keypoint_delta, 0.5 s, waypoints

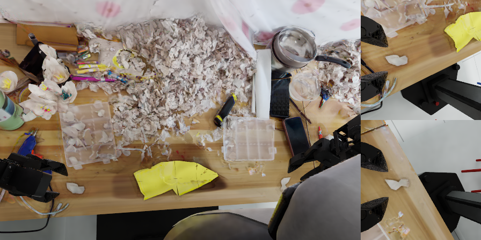R 578 803 36, -22 88 -42, -88 1 47, 47. L -152 805 5, 49 86 -16, -31 0 -95, 45. Camera 860, 22 95 24, 98 -22 0

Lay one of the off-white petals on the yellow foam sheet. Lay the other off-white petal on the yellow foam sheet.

R484534477503501504512500488 L529533489501500504498500494
